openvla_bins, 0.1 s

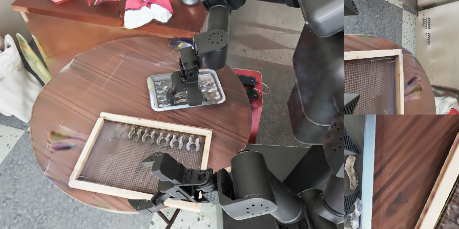R 32 -58 1093, -5 43 90, -97 18 -14, 55. L -107 191 753, -78 19 59, 25 -78 58, 108. Camera 846, 0 -61 -79

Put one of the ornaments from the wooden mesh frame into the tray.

128 128 128 128 128 128 159 128 128 128 128 128 128 255
